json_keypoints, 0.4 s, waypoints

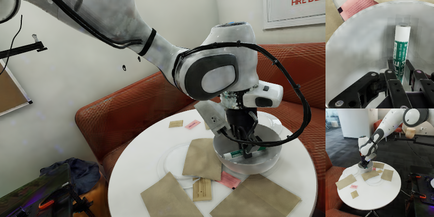R 679 -154 23, 0 0 -100, 38 92 0, 17. Camera 372 -430 423, 33 83 -45, 83 -48 -29
{"arm": {"points": [678.8, -153.6, 143.3, 671.8, -170.8, 23.3, 686.0, -136.5, 23.3]}}

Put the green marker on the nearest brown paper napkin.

{"arm": {"points": [671.2, -153.0, 210.0, 668.1, -162.5, 90.0, 675.9, -143.7, 90.0]}}
